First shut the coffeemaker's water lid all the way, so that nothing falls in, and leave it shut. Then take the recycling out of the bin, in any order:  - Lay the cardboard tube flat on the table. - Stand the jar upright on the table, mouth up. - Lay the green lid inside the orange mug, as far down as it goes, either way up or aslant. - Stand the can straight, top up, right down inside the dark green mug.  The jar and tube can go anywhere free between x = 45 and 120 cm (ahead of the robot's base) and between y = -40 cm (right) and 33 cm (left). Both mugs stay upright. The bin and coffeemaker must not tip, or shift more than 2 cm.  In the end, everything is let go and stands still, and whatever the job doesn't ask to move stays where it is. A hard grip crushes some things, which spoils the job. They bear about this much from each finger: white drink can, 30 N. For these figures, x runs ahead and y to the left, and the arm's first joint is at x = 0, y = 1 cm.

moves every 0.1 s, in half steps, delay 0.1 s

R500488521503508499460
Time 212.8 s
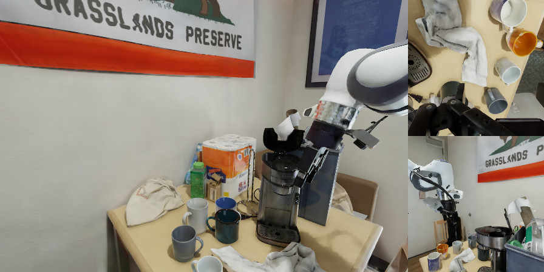C512 R566563372468595499435477427087e664465289

R501476544505518497460
R499462569508526496460
R500454588510532495460
R498454594511534493460
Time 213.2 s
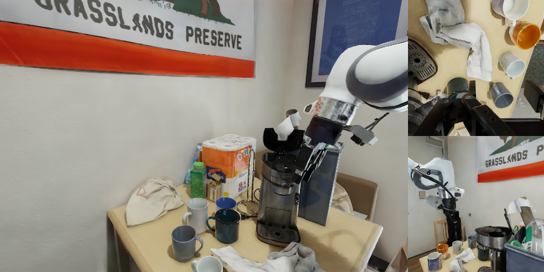C512 R567560377468595503430478432058e664465289

R495454597511536493460
R495456597511536491460
R495456597511536491467
R495456597511536491478
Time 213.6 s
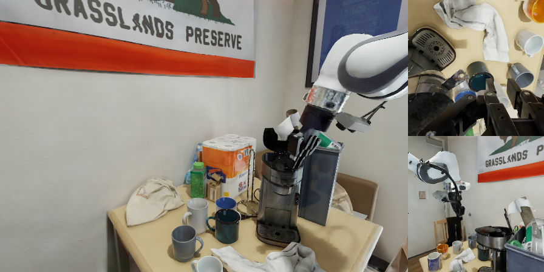C512 R567553389471595513419483444017e661465291

R495456597511536493488
R496454595509536492500
R497454596509536492500
R498454594507536492500
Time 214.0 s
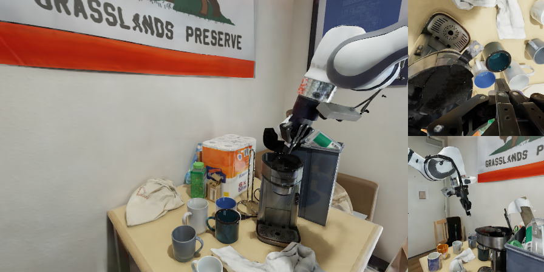C512 R567546402476594523410487458000e656465295

R500454594507536490500
R501454592507536490500
R500454594507536490500
R500454594507538492500
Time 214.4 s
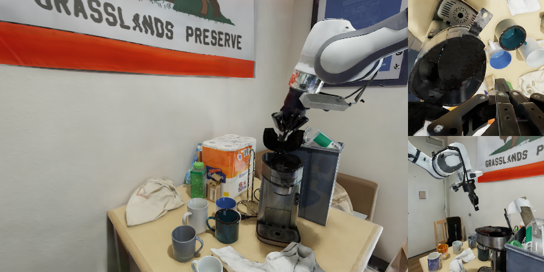C512 R567539415483593531404491474000e652466301

R500454594507538492500
R500454594507538492500
R499456596507536490500
R501458599507536490500
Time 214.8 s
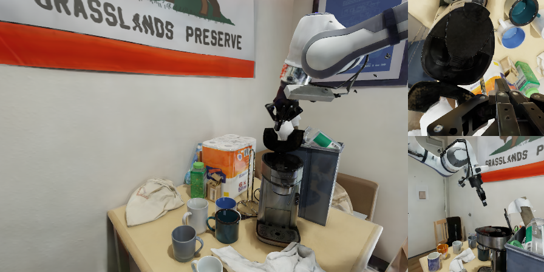C512 R567533427491592538401494490000e647468308

R504460602507536492500
R507466605507534492500
R511470606507532492500
R515478607505530491500
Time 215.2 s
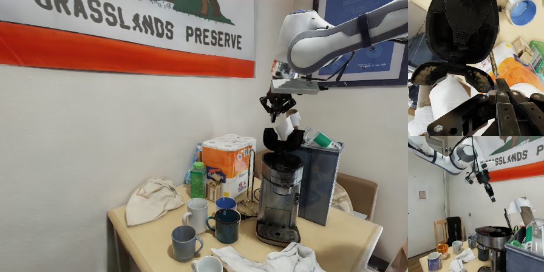C512 R568527440499591542400496506000e641471316

R517482608504528493500
R519488608504526493500
R520494609506524494500
R520516598504520493500
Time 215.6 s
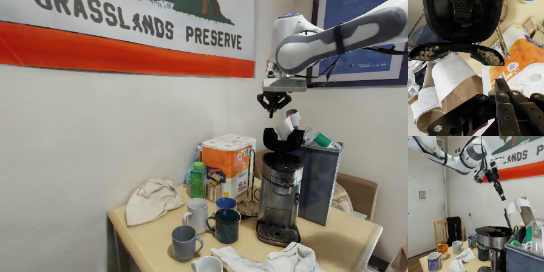C512 R570525453506590544402497518000e635477325

R519536588504518493500
R510558555502514494500
R504572528502510494500
R493562489503506497500
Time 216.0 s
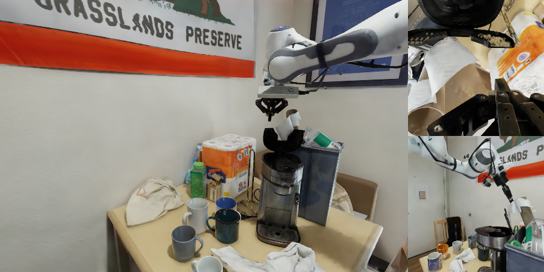C512 R573532464510589544403499525000e630483333

R485550460
R483540432
R485534414
R491536409
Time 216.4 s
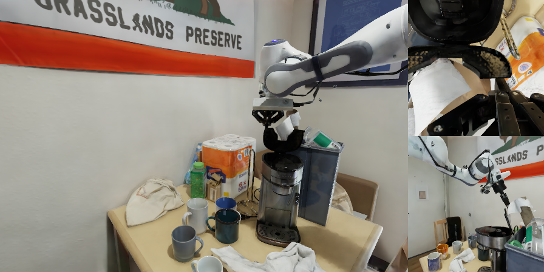C512 R569541461511589544404499526000e629483332

R498542411
R508534433
R510538447
R511538457
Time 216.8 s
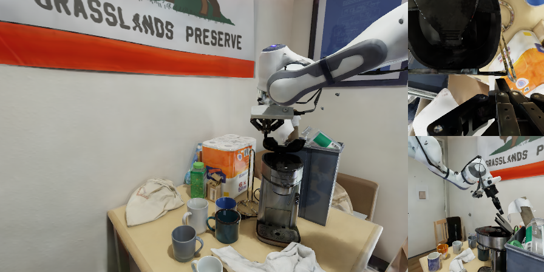C512 R566547450512589544404500526000e631479326

R509538463
R508532469
R508524475
R508518480
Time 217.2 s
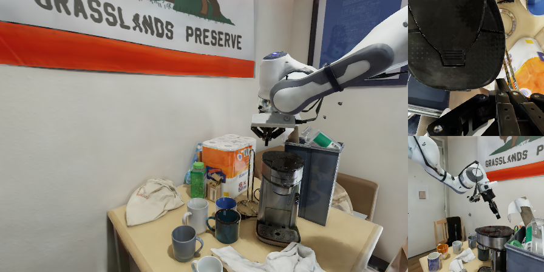C512 R566553446512589544404500526000e632478324

R509514484
R509512484
R507512485
R507512485
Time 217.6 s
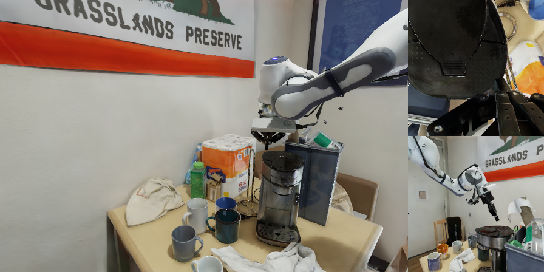C512 R566557445512589543404500527000e632477324

R506510487
R507504490
R509498492
R509494492
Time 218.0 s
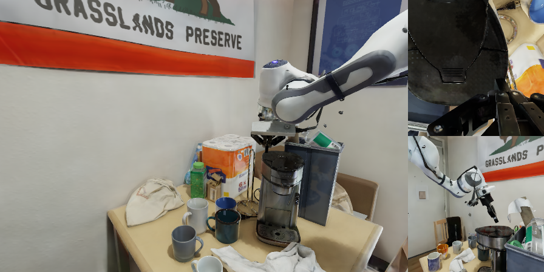C512 R566559444512589543404500526000e632477324

R508494494
R509494492
R506496494
R503498497
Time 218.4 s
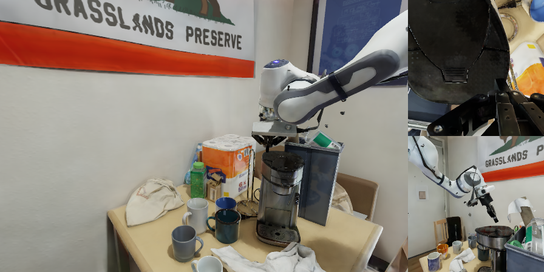C512 R566558443512589545404500527000e632477323

hold
hold
hold
hold
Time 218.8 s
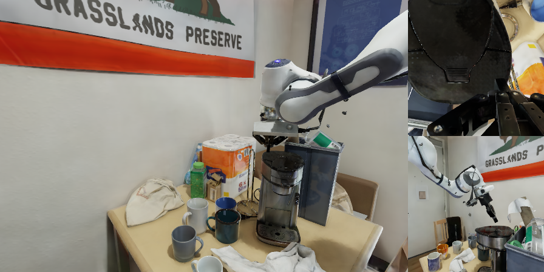C512 R567558442512588545404500527000e633476322

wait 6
R508492500501492496540
R515484498504482495540
R531468493507468490540
R547456485509458486540
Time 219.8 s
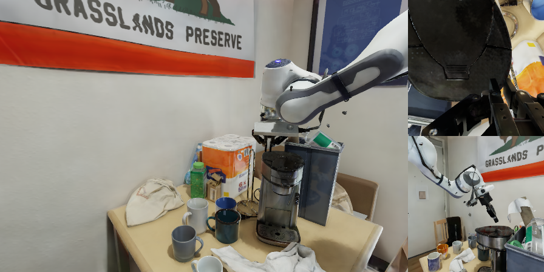C512 R567557443512587547403500523018e634475322

R561446479509450484540
R568442475509448484535
R574442477510446482525
R578444478512446481516
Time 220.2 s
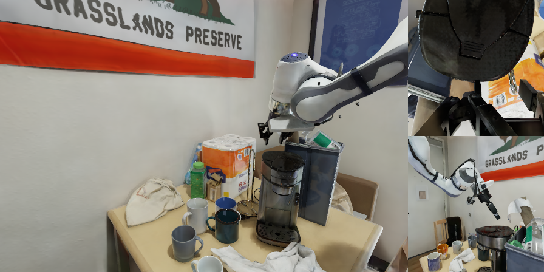C512 R573550444506584554400506502056e640472316

R582448486515448479506
R584450493517448480500
R585452502517452480500
R587454508519454481500
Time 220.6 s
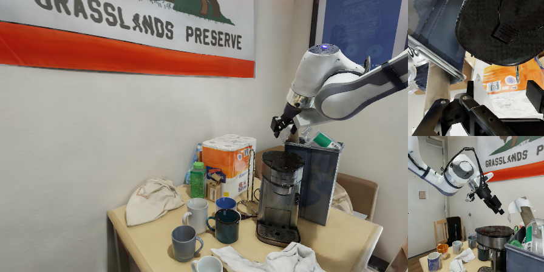C512 R583542444499578562404516479068e649468309

R584456518523458480500
R581460523522460482500
R558474514517470486500
R548482521518474489500
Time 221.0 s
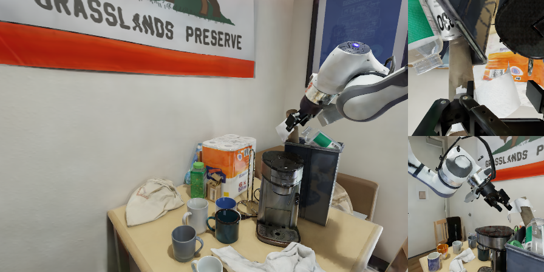C512 R595536449492571570411526463068e654466305

R537486524520476489500
R535490530520478489500
R531494528516482490500
R524498531513484492500
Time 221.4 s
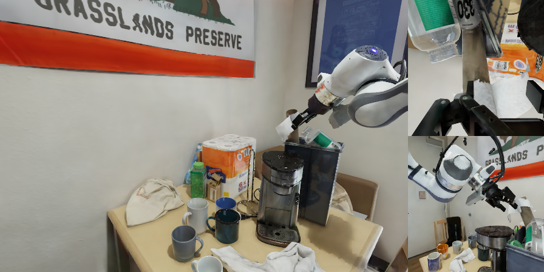C512 R600534452486565575416532457068e656466305

R516500530513486493500
R512500529512488495500
R512502529512490495500
R514502529510492495500
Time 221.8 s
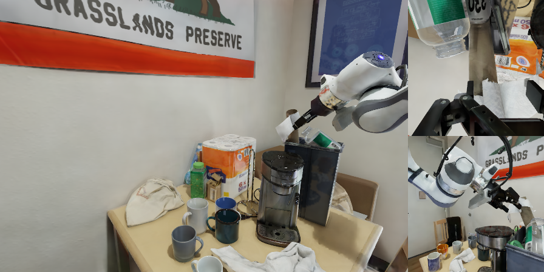C512 R601534455482561578419536454068e656467307

R513500531509494497500
R511496531509496499500
R509494526506498500500
R507492523
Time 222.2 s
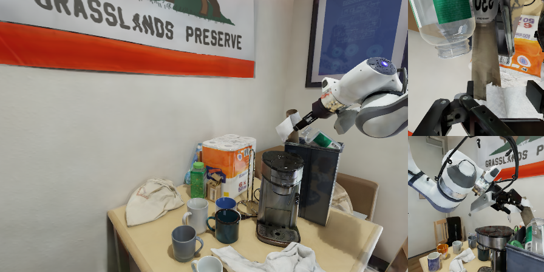C512 R603535457480558579421539452068e655467309

R506490521
R504488520
R504488520
R505492518
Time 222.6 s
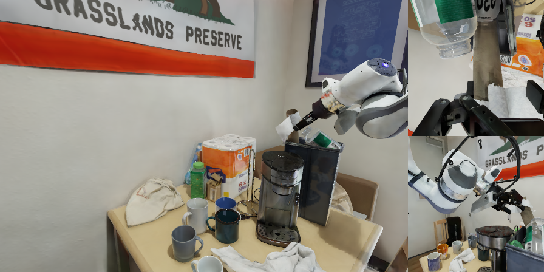C512 R603535458480557579421539452068e655468310

R502496513
R500500506
hold
hold
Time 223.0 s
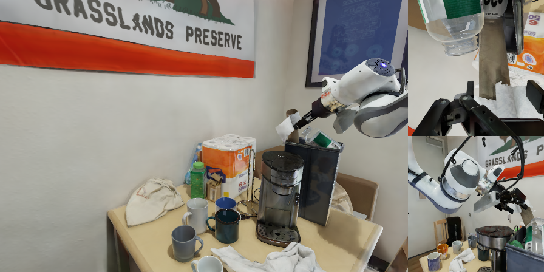C512 R604534460480557580421539453068e655468311

hold
hold
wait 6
R500512515500496500500
R499526531500494500500
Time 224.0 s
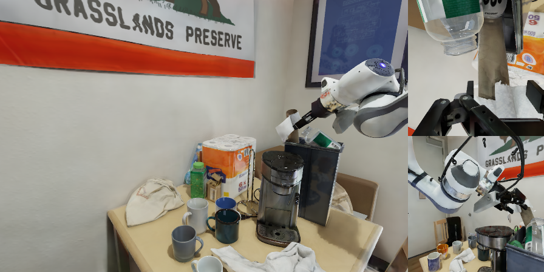C512 R603534460480557580421539453068e654468312

R497526529
R496536534498494499500
R494536538500494500500
R494532540500494500500
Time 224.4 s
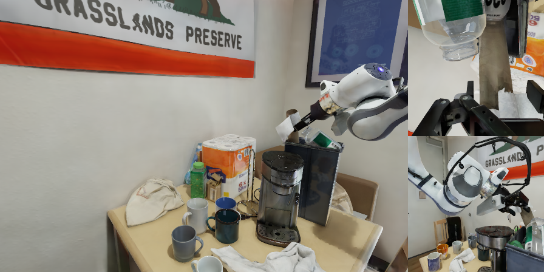C512 R603537463478557579422539451068e653469315

R494522534
R494518532
R493514529
R492514527
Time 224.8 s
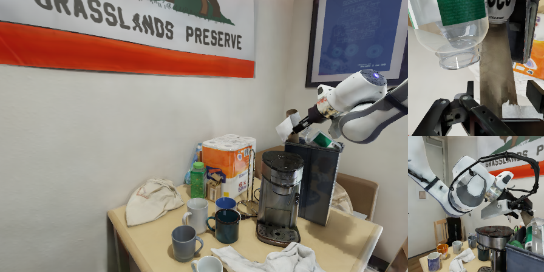C512 R603541467476557579423539449068e652471319

R492516527
R493514523
R492514525
R492514525
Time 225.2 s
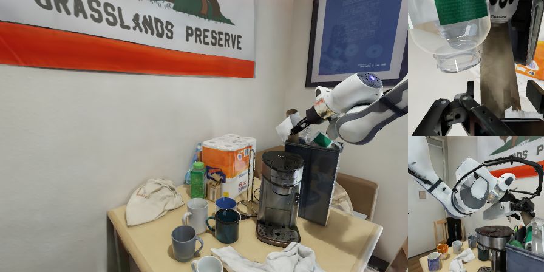C512 R602542469476557579423539449068e651472322

R493512523
R495510517
R496508513
R496504511
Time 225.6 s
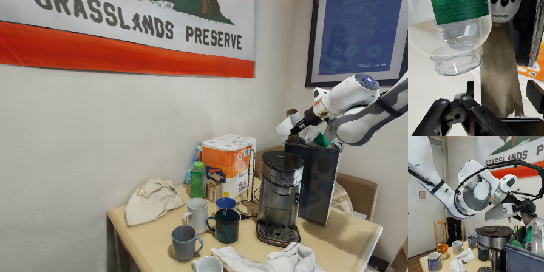C512 R602543471476557579423539449068e651473324

R497504510
R497504510
R498504508
R496504505
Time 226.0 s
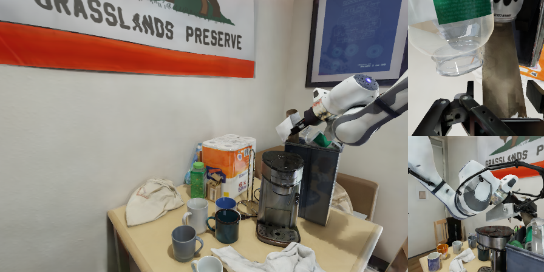C512 R602544472476557579423539449068e650473324

R495502503
R496500501
hold
hold
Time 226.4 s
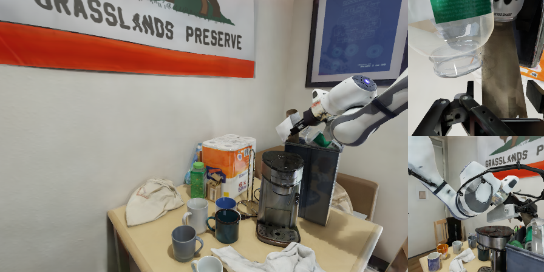C512 R601544472476557579423539449068e650473325

hold
hold
R501500498500500500460
R501500498500500500460
R501500498500500500460
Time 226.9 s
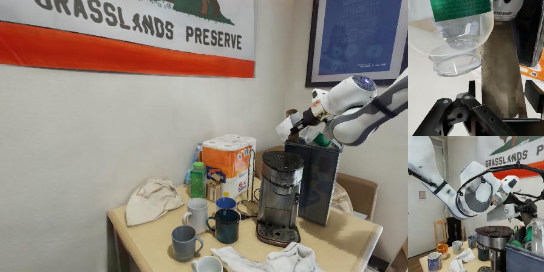C512 R601544472476557579423539449059e650473325

R501500498500500500460
R501500498500500500460
R501500498500500500460
R501500498500500500460
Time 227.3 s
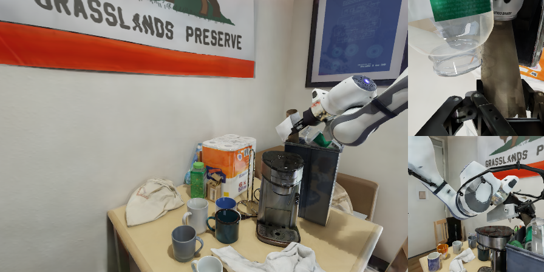C512 R601544472476557579423539449047e650473325

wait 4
R497476491
R491452482
R482414471
R476388461
R472364449
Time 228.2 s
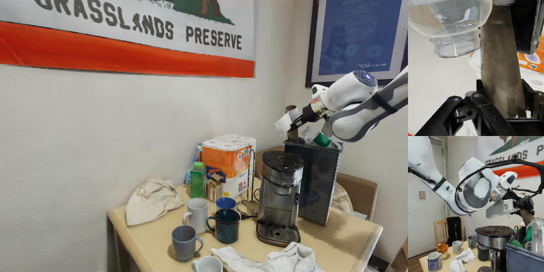C512 R599538471475555580423539449047e650472322

R470352442
R470350440495502496490
R472354441495502494490
R476378449495502494490
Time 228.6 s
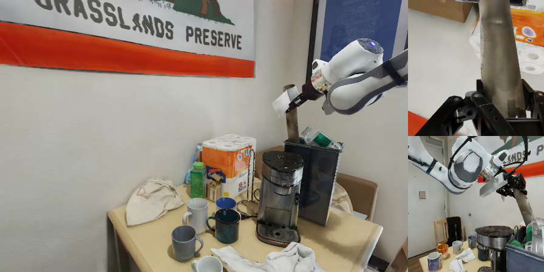C512 R593515465474554580423539449047e652468311

R480400456495500496490
R490442472493502496490
R498476487493502496490
R501498496495502496490
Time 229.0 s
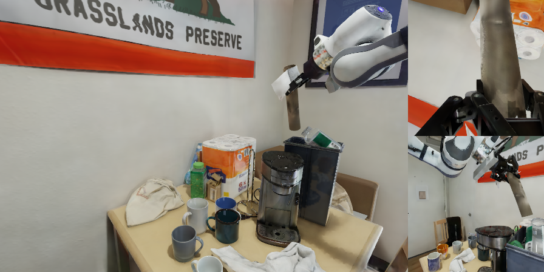C512 R589499458475554580423539449047e654466303

R503506499495502496490
R503506499
R503506499
hold
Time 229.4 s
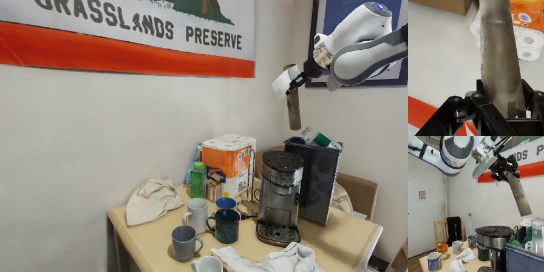C512 R589499458475556579423539449047e654466303

hold
R503498503
R503498503
R503500503
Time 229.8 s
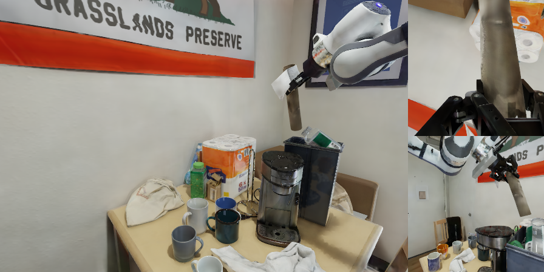C512 R589499458476557579424539449047e654466303

hold
hold
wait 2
R505502476498496493490
R511504451496492486490
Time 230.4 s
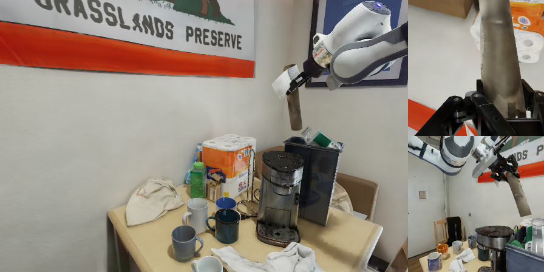C512 R590500458477557579424539449047e654466303

R518504422494488479490
R523504398491484476490
R531512382490482472490
R537518375487480469490
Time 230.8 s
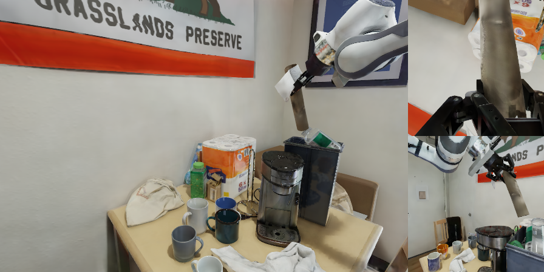C512 R591500451479562576431546444047e655465298

R544530380486478464490
R548538385485476462490
R551546398485474460490
R550552407484472457490
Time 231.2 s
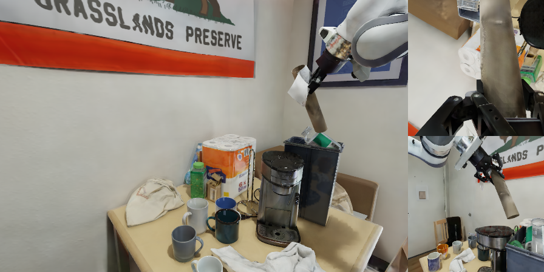C512 R596503437485570569447554434047e659465287

R550554419486472458490
R549554429486472458490
R551558436486472456490
R551560438486472456490
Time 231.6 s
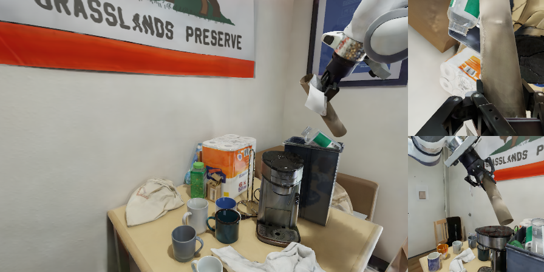C512 R602510427493579561469557424047e662465281

R548564442486472456490
R547566443487472454490
R544570445487472454490
R544572447487472454490
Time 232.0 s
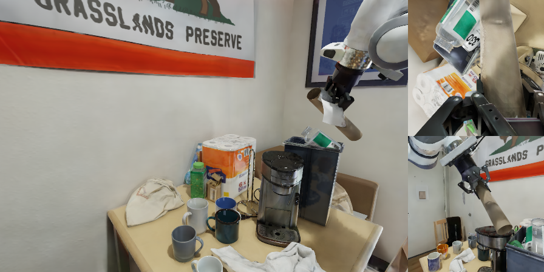C512 R609519420505584554493554416047e663466280

R539578449487470454490
R536582451487470454490
R533586456488472457490
R530590459488472457490
